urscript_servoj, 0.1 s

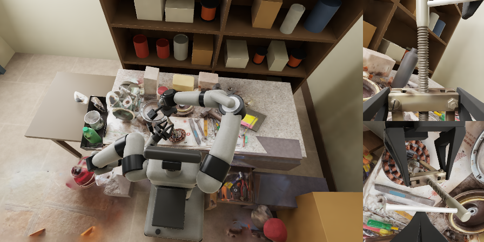R joints -104 16 -89 -104 24 33 -67, 343 64 236, -4 -8 -100, 79 61 -8, 0. L joints 3 61 -58 -114 55 -57 -21, 344 64 142, 68 -63 36, -72 -53 44, 64. Camera -199 -32 1178, 48 2 -88, 7 -100 2
servoj([-1.8162, 0.2878, -1.5566, -1.8074, 0.4267, 0.5787, -1.1640]) # right
rq_move(255) # right
servoj([0.0517, 1.0674, -1.0101, -1.9812, 0.9542, -0.9991, -0.3655]) # left
rq_move(74) # left

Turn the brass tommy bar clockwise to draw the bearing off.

servoj([-1.7725, 0.1824, -1.5415, -1.7521, 0.4422, 0.6082, -1.1574]) # right
servoj([0.0469, 1.0709, -1.0118, -1.9838, 0.9510, -0.9932, -0.3572]) # left
rq_move(190) # left
